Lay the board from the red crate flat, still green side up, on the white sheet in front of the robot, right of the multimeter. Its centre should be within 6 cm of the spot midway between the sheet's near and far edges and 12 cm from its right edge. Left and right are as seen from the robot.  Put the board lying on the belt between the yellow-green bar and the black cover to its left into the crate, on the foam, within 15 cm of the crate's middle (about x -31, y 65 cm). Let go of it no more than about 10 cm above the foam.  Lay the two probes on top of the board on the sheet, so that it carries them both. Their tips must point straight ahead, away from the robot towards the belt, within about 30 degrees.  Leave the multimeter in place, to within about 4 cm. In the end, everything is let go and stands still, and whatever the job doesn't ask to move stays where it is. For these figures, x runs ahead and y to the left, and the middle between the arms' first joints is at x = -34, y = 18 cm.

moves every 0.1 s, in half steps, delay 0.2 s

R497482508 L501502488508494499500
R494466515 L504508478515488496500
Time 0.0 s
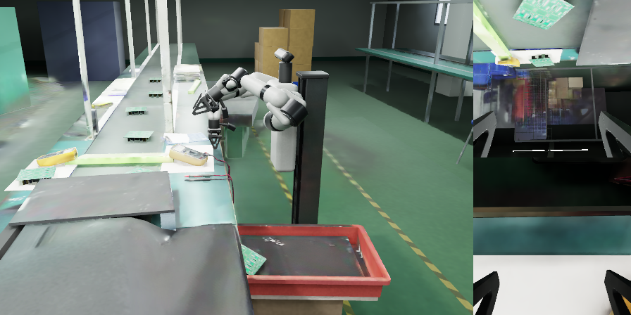C521 R471674758501600496512496401089e521604826 L455608676422562492509498400089e553595617

R484428534 L507514451533474494500
R479400548 L510522429545462489500
R465410579503500508500 L512524411552456488500
R463432597503500510500 L514524411554454488500
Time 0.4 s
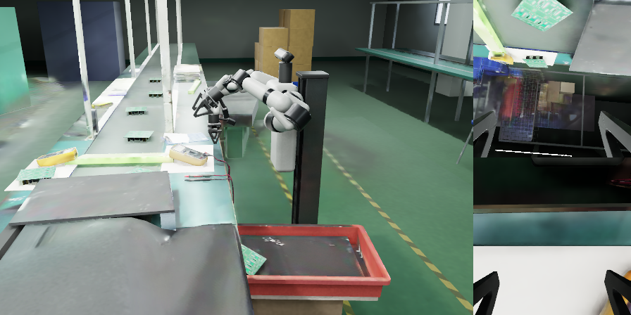C521 R471665761502600495511495401089e523597827 L456609670424564493520513403089e557600617

R467464619505500511500 L518528413556454486500
R464480629507500513500 L519532416556456486500
R465494637507502513500 L523534418556456486500
R467504637505502513500 L527536420556458486500
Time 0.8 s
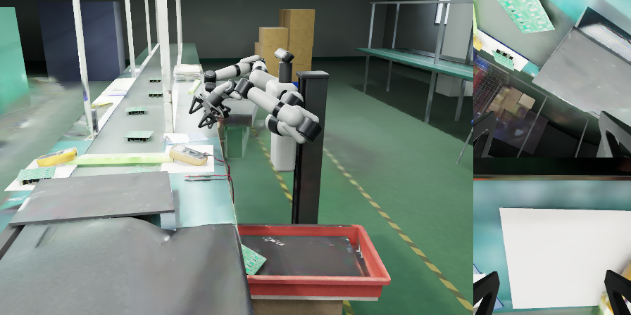C521 R461652784492600495512496401089e529578826 L459613651431573498552548430089e568613618

R475506620503500508500 L530540425556458488500
R477504598503500508500 L532542427558458486500
R485504563 L536546430558460486500e531558526
R493506542502502502500 L538546430558460488500e527560529
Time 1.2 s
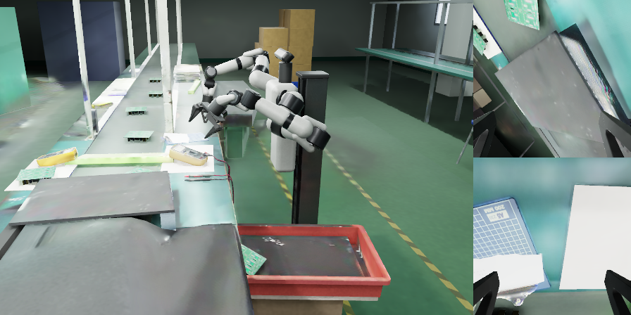C521 R454652807484599496513499401089e532571825 L464619635436576509572564472089e577622622

R498502518 L541534438557462492500
R501502510 L543530440557464492500
R501502506 L549544439559462490500
R502502504 L555552442561462491500e527554543
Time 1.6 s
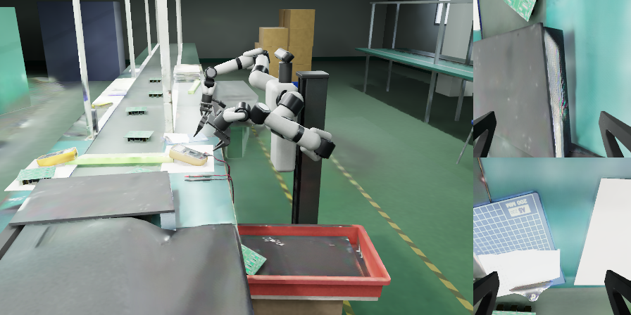C521 R453652812482598497512499401089e532570825 L470626623437574521577562513089e583631627

R502502504 L560552444561464493500e523556549
R502502504 L562544444561464497500
R502502504 L566540445559464498500
L570548449561464497500
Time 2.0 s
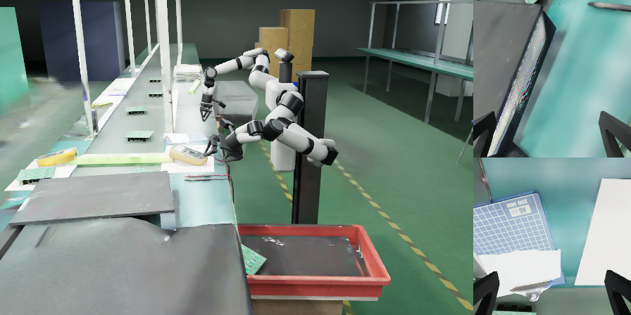C521 R453653812482598497512499401089e532570825 L481637611433565535570542557089e588640635

L576558452563464497500
L579560454561466497500e513536548
L581566459561466497500e511532545
L577566460561466497500
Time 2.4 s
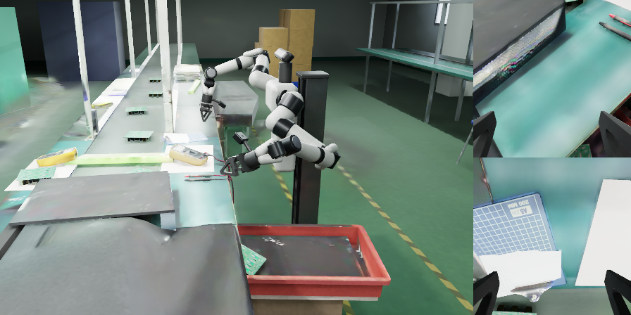C521 R453653813483598497512499401089e532570825 L498648598422548540549506587089e592647645

L578572466561468495500
L582580471561470495500
L585590473561470493500
L585592475561472493500
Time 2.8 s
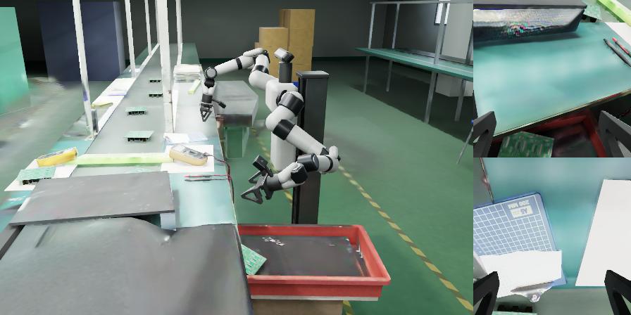C521 R453653813483598497512499401089e532570825 L513662589413533537525466591089e594651651

L581592481559472492500
L576594484557472492500
L569590492555472492500
L563588497553472490500
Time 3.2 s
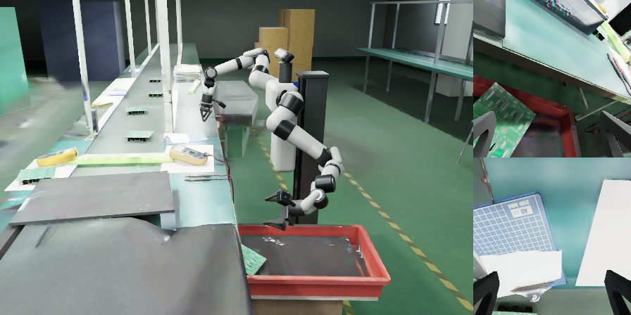C521 R453653813483598497512499401089e532570825 L530683584407524529504430572089e595652653

L547582507549472489500
L539582514548470487500
L522576523544470487500
L514576534542468484500
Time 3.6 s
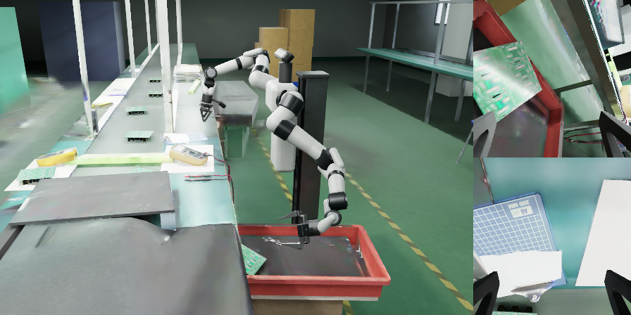C521 R453653813483598497512499401089e532570825 L541700586405524519486411544089e594654654

L510572539538470486500
L506566539534472488500
L503544525523480490500
L500524514515486496500
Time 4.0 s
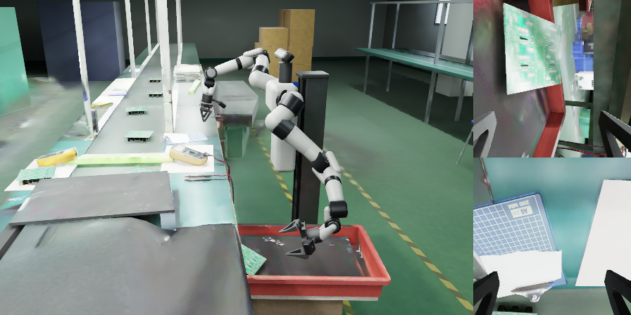C521 R453653813483598497512499401089e532570825 L544716593405532507469406512089e591658659

L502506500506494499500
L500498496
L502496496
L502496496
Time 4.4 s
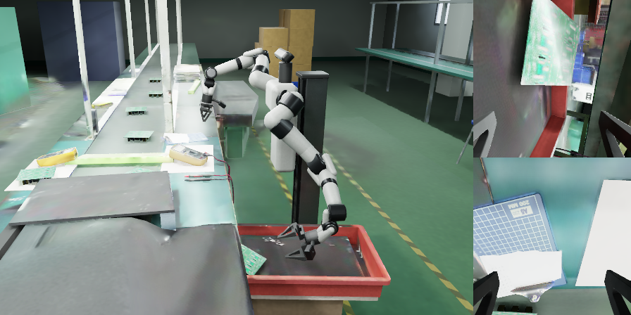C521 R453653813483598497512499401089e532570825 L544722596406534502466406500089e587661662

L502496496
L502496496
L502496498
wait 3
L486512500500498500487
L472526501500498500487
L455542503498498500473
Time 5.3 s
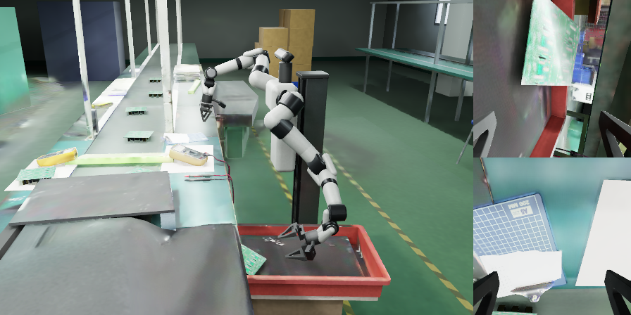C521 R453653813483598497512499401089e532570825 L544721596406534502466406500086e587661662

L447554508500498500480
L447548508500498500479
L449536504500498498490
L452522501500498498495
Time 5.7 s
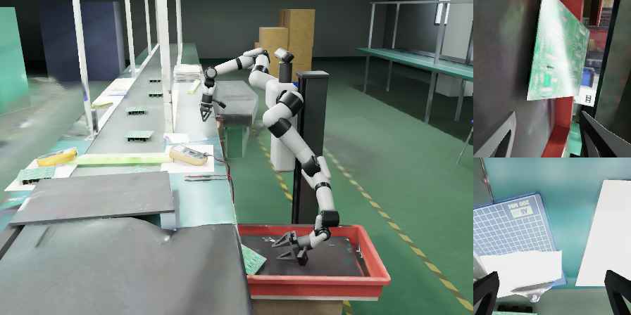C521 R453653813483598497512499401089e532570825 L536729596406534501466406500053e581663661

L453514503
L459510504
L465510504
L477508506500502500495
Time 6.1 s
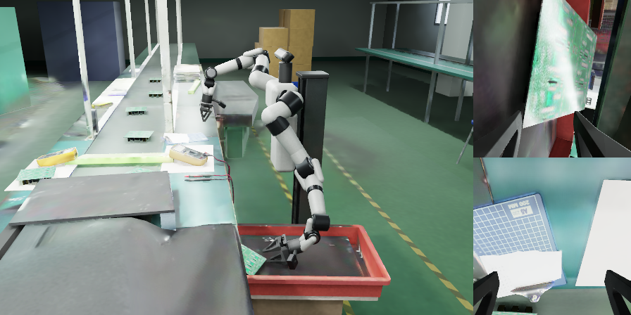C521 R453653813483598497512499401089e532570825 L527732596406534500466406499045e574665660

L487504505500502500495
L496504502
hold
hold
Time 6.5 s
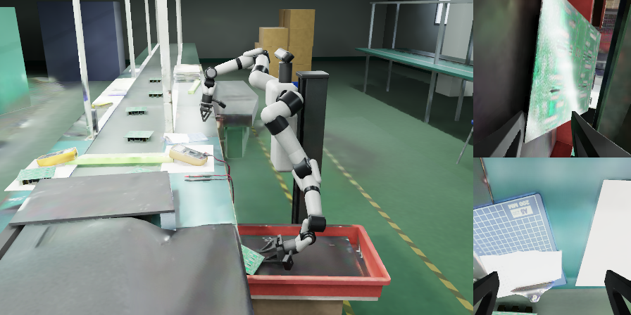C521 R453653813483598497512499401089e532570825 L524733597406534501466406499040e572665660

hold
L500502500498500500483
L504504498498500500483
L508502499500500504477
L512498501501500508486
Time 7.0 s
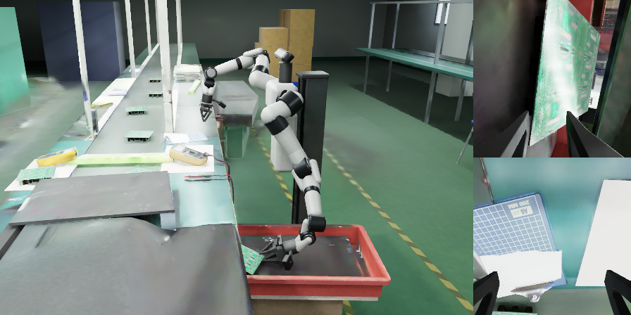C521 R453653813483598497512499401089e532570825 L524733596406535500465406500023e572665660

L512486499500500518485
L515478496499500526492
L514472500501500526494
L512464499501500526495
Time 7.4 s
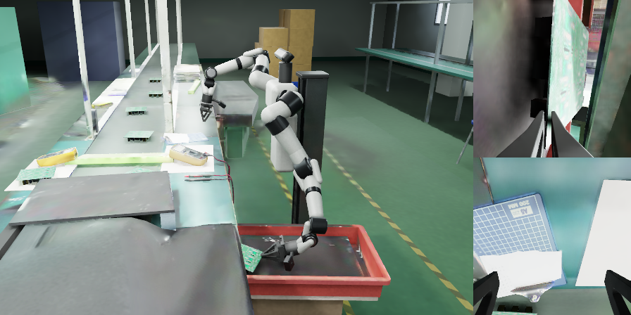C521 R453653813483598497512499401089e532570825 L525731597403525501475403500006e573664658

L512460497499500524500
L512460497500500520500
L515468496501500512500
L515474496501500508500e530492497
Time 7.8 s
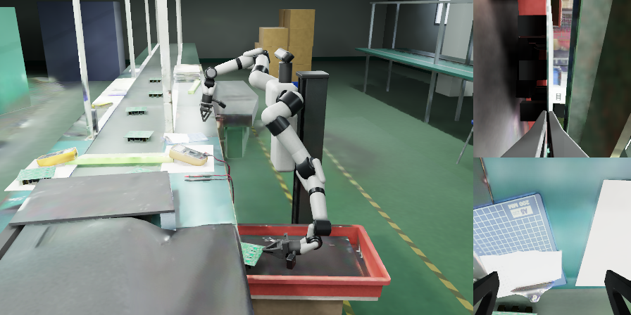C521 R453653813483598497512499401089e532570825 L526724596400507500493400499003e576663656

L507480495e524492499
L506494499
L504500500
hold
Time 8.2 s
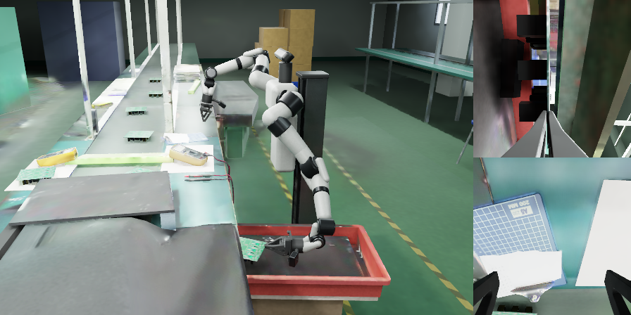C521 R453653813483598497512499401089e532570825 L528720596400501500499400498002e579662656

hold
hold
hold
hold
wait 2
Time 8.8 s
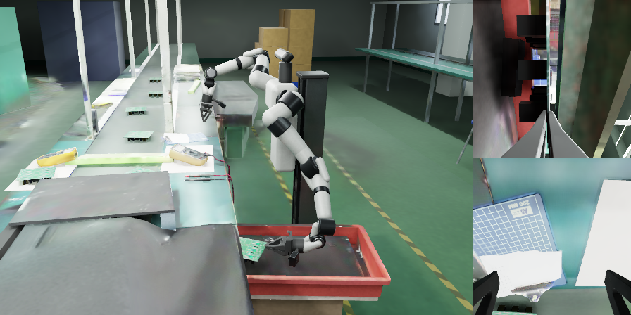C521 R453653813483598497512499401089e532570825 L528720596400502500498400498002e581662656

L518496498500498500498
L537492496
L580482491500492502498
L610470486500490504498
L618452487500490504498
L612438490500490504498
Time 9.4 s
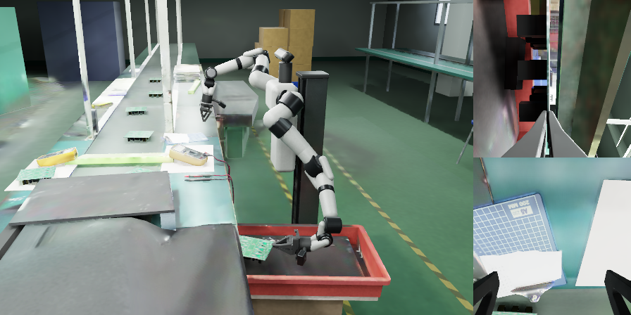C521 R453653813483598497512499401089e532570825 L538718595400502498499400499002e585660657

L583408493499492508498e574466526
L559392496501496510498e569466530
L517392508499504512498
L482394518498510516498
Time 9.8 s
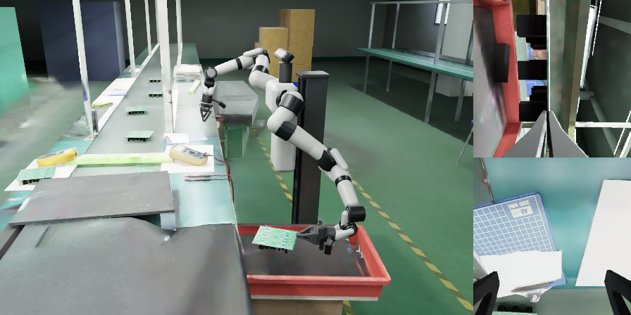C521 R453653813483598497512499401089e532570825 L559701593400498492502400500002e599655662

L447394528498516522498
L438398529496516522498
L428402534495518524498
L420404535495520524498
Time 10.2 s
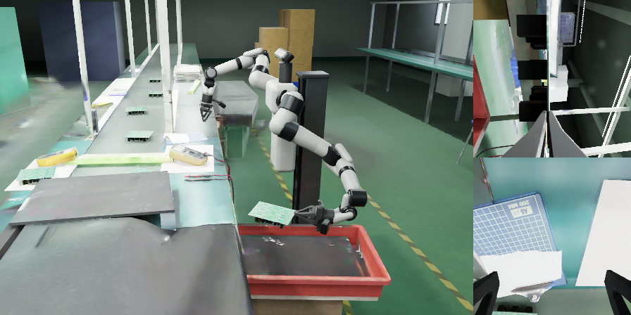C521 R453653813483598497512499401089e532570825 L551680598401486503514401502002e603653666

L409408540495522524498e480514498
L409410542494522521498e472518495
L410428552496522516498
L407432556496522514498
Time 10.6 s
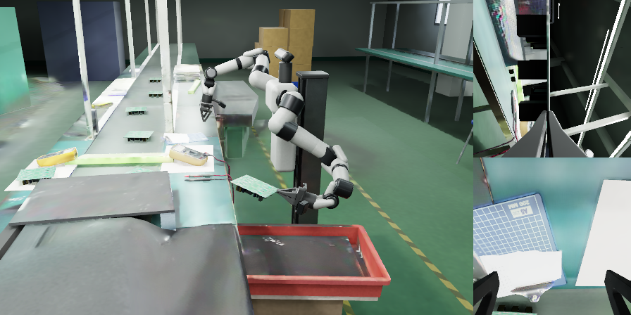C521 R453653813483598497512499401089e532570825 L533662606406473519528404503002e599656667

L408442564495524511498
L408454572497526508498
L409460579497526506498
L409466580496526504498e486506484
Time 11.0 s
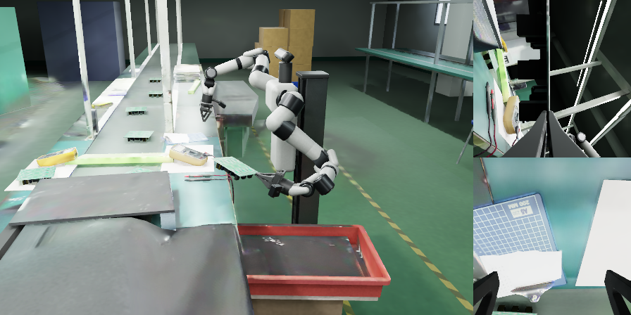C521 R453653813483598497512499401089e532570825 L516652617411470534533406502002e594659665

L408474586494524501498e509490471
L410484591492526497498
L415492597495526493498
L411492597495524493498e486486448
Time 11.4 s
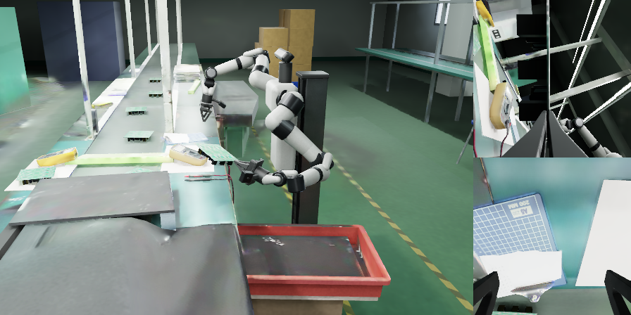C521 R453653813483598497512499401089e532570825 L497647635419471550534406500002e590660662

L411484599495522493498e474488445
L414484601495522493498
L418482602497516494498
L418478602499512494498
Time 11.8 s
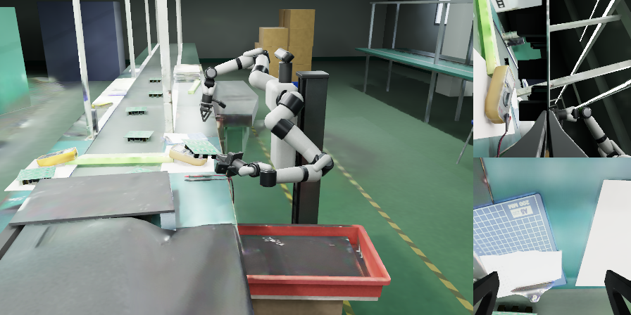C521 R453653813483598497512499401089e532570825 L478647656426479564526404498002e587658653

L422476606501508494498
L426474607501504494498
L431472611501498494498
L433470611503494494498
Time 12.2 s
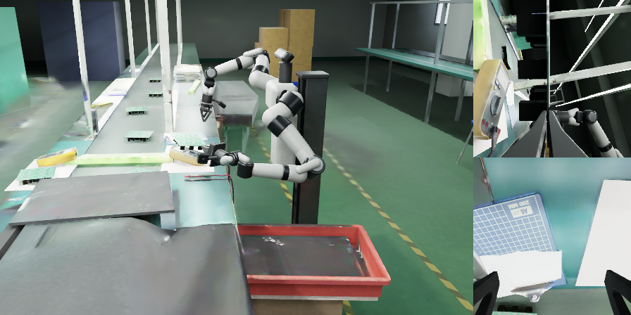C521 R453653813483598497512499401089e532570825 L460644681429483569519402496002e575659648

L443466614505488494498
L447464613503484494498e438510515
L461464616503484494498e436506517
L467470615499484494498
